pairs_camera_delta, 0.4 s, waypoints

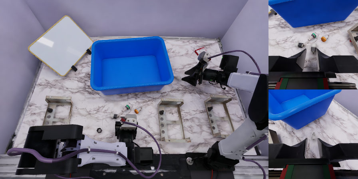R 274 -76 774, -84 -25 48, 48 -77 43, 42. L -40 151 687, -4 -70 71, 100 3 9, 39. Camera 715, 1 -47 -89

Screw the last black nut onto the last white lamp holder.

R: position x=+0 y=+0 z=+0 rotation rx=+0.1 ry=+0.0 rz=+0.0 grip=-1 | L: position x=-20 y=-12 z=-62 rotation rx=-17.4 ry=-13.8 rz=+10.5 grip=+1
